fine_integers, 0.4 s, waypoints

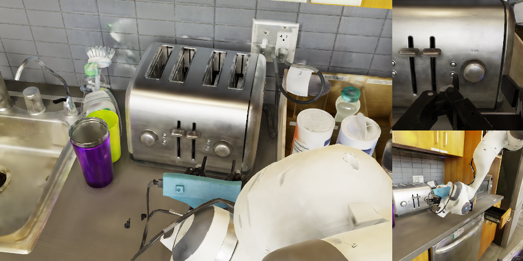R 630 345 116, 98 16 -12, 16 -99 0, 56. Camera 14 167 818, 68 25 -69, 35 -94 0
63048,34525,11565,-22691,-1906,-20092,5559

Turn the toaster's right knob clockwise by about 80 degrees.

67635,35405,10391,-22766,-1853,-20052,5624
